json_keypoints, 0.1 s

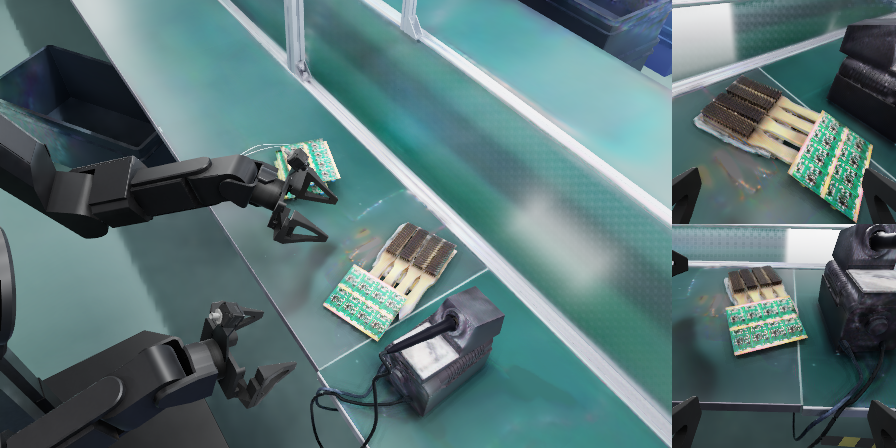R 300 -246 127, 93 0 -36, 1 -100 1, 99. L 495 -84 133, 66 -66 -37, -66 -74 13, 99. Camera 164 -636 863, 35 55 -76, 85 -53 0
{"right": {"points": [188.1, -246.2, 169.9, 299.8, -186.5, 126.1, 300.4, -305.7, 127.5]}, "left": {"points": [416.3, -5.6, 177.7, 455.7, -128.2, 140.8, 534.5, -40.4, 125.1]}}

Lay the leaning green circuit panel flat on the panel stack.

{"right": {"points": [188.1, -246.1, 169.8, 299.8, -186.3, 126.0, 300.4, -305.6, 127.4]}, "left": {"points": [429.4, -73.2, 170.8, 436.7, -196.3, 118.6, 534.2, -128.7, 108.6]}}
